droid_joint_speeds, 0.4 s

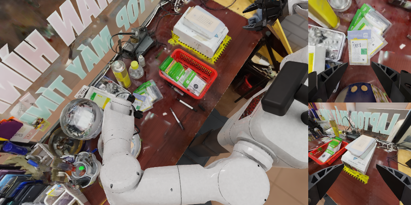R joints 9 38 -28 -92 50 -2 56, 258 -514 212, 70 41 -59, 51 -86 0, 89. L joints 0 -49 39 -85 -61 30 -26, 437 180 54, 8 -23 -97, -95 -33 0, 74. Camera 189 290 1052, 18 -21 -96, -78 -62 -1

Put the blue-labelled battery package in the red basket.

[0.00, 0.00, 0.00, 0.00, 0.00, 0.00, 0.00, 0.01, 0.07, -0.04, -0.01, 0.06, 0.00, -0.03, 0.02, 0.18]
